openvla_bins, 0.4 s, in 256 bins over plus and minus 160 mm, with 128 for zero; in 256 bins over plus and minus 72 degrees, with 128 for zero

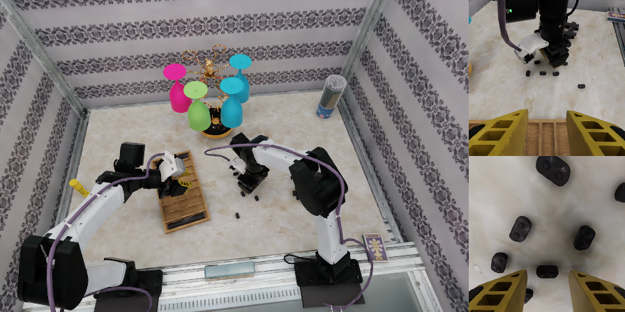R 67 107 1010, 1 53 85, 66 -64 39, 36. L -145 72 851, 83 5 56, 30 80 -52, 33. Camera 933, 0 -53 -85

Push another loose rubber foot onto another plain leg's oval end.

128 128 128 128 128 128 102 128 128 128 128 128 128 94
